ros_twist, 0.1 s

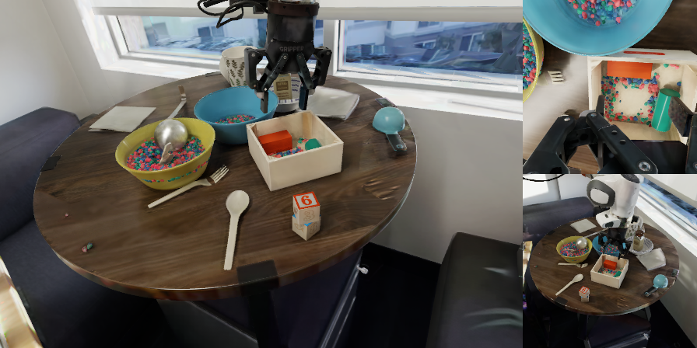R 612 -215 101, -16 5 -99, 88 -45 -16, 68. Camera 237 -578 362, 51 60 -61, 71 -70 -10

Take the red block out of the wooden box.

twist: {linear: {x: 0.000, y: 0.000, z: 0.000}, angular: {x: 0.03, y: -0.01, z: 0.02}}
gripper: {position: 0.068}
